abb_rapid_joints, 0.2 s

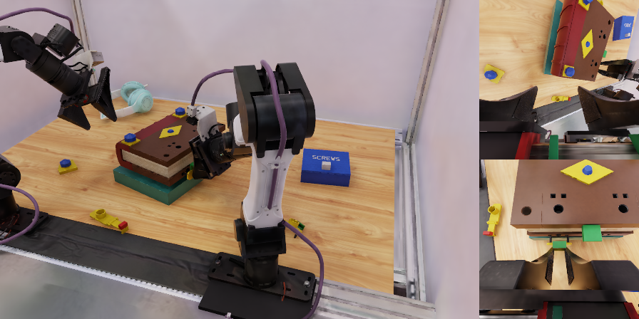R joints 28 73 25 11 -38 -27, 229 -84 74, 26 83 -49, 96 -29 2, 23. L joints -26 56 53 -46 5 -32, 212 160 184, 53 -37 -76, -6 -91 41, 89. Camera -556 -440 623, 81 26 -52, 30 -95 0
T_ROB_R: MoveAbsJ [27.9,73.2,25.1,10.6,-38.4,-27.0], vmax, fine, tool0;
T_ROB_R: g_MoveTo 22.5;
T_ROB_L: MoveAbsJ [-26.2,56.3,53.1,-46.4,5.5,-31.8], vmax, fine, tool0;
T_ROB_L: g_MoveTo 89.1;

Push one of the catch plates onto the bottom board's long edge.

T_ROB_R: MoveAbsJ [27.9,73.7,25.2,10.7,-38.4,-27.0], vmax, fine, tool0;
T_ROB_R: g_MoveTo 0.0;
T_ROB_L: g_MoveTo 89.7;
